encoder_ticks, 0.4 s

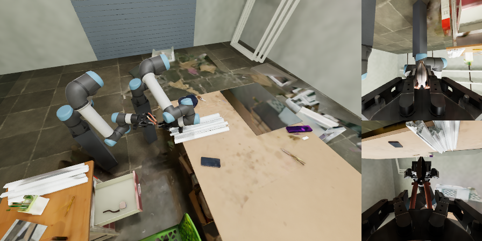R joints -154 -47 116 -249 -70 180, 499 190 536, 69 72 0, -72 69 0, 58. L joints -183 -49 71 -52 -135 -22, 536 229 486, -65 -68 -34, 72 -69 0, 21. Camera 1158 -75 1336, -50 41 -76, 63 78 0
301,1515,3364,-782,1247,4096,58,-38,1492,2861,1457,507,1799,21

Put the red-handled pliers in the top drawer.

302,1517,3361,-776,1246,4094,4,-37,1493,2861,1457,507,1799,0
